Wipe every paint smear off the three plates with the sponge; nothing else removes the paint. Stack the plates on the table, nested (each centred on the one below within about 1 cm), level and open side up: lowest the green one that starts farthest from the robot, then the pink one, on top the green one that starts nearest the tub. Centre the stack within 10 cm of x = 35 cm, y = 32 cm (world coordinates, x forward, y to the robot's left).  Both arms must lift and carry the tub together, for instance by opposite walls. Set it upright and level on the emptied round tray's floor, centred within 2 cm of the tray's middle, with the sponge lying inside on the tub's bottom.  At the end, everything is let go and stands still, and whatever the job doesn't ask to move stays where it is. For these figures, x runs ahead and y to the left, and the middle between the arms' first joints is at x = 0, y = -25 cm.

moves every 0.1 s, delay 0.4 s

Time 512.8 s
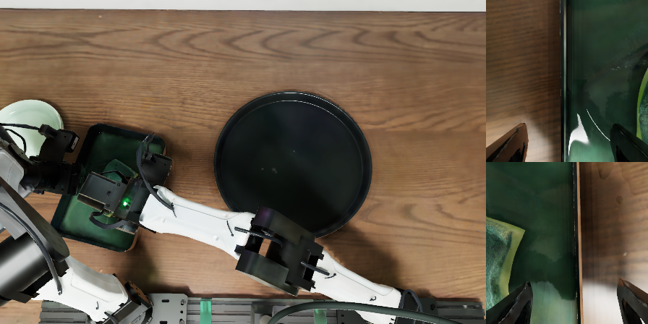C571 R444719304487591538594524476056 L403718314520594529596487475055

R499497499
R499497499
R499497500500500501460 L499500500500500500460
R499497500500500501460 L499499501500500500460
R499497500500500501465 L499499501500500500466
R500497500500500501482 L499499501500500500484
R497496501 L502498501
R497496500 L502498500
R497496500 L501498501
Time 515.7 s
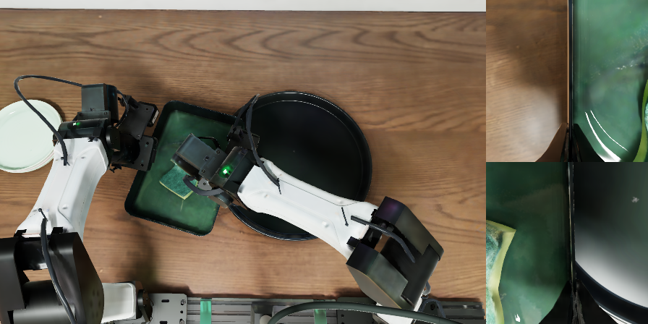C571 R492703309496594533595515471003 L450702322522594525595486472003

R559494517503496497498 L561493514503497502497
R559494517504496497498 L560493514504497502497
R558494517504496497498 L560493514504497502497
R552494515503496497498 L554494512504497502497
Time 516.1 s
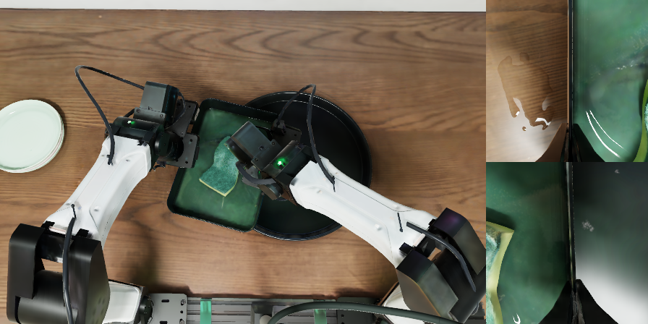C571 R513703311497595532595512472003 L470702323521594525595485474003

R546495514503496497498 L548494511503497501497
R532498512503495498498 L534497508503497502497
R522501510502495498498 L525500507503497502497
R511504507502496498498 L513503504503497502497
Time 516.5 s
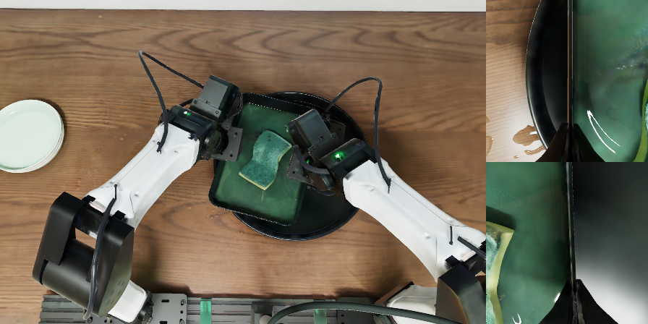C571 R534703314497595532595513471003 L491702326521594525595486473003

R504506506502496498498 L507506503503497502497
R502507506502497497498 L503507503503498501497
R502508505501497497498 L502509502503498501497
R501511503500497497498 L501512500
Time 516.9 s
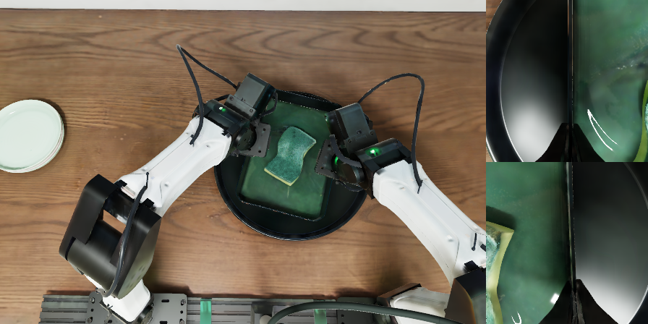C571 R545704316497594533595513472003 L502703328521594526595486473003

R500513502499497498498 L500515499
R499515502499497498498 L500516498
R499516502498497498498 L499517498500498502497
R498517502497497498498 L498519498500498502497
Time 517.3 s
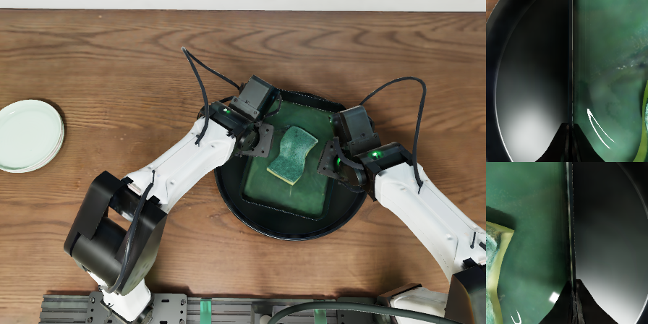C571 R546706317497594535595514472003 L503705329521594528596487474003

R498518501497497498498 L498519498500498502497
R498519501498497498498 L498520498500498502497
R497520501498497498498 L497520498501498503497
R497520501497497498498 L497520498501498503497
